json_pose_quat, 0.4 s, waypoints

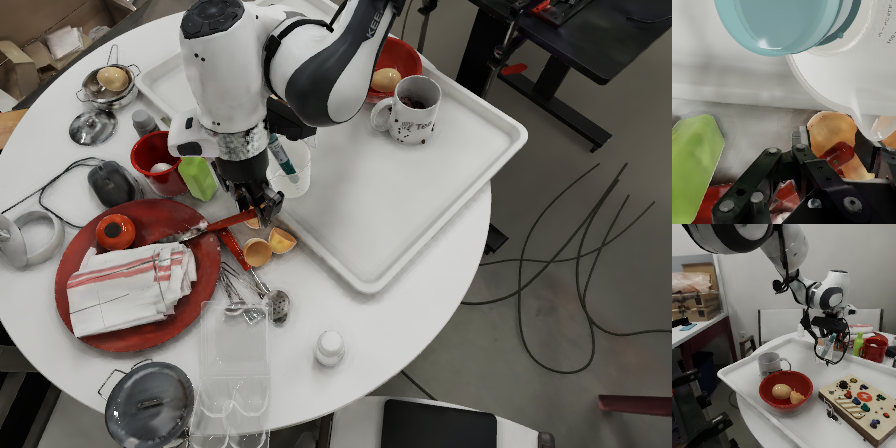R 786 40 31, 13 13 -98, -18 98 10, 44. Camera 920 393 684, -31 -34 -89, -75 66 0
{"arm": {"position": [0.786, 0.040, 0.031], "rotation": [0.069, -0.087, 0.992, 0.059], "gripper": 0.044}}

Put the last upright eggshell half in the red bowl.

{"arm": {"position": [0.747, 0.035, 0.202], "rotation": [0.065, -0.094, 0.992, 0.059], "gripper": 0.004}}
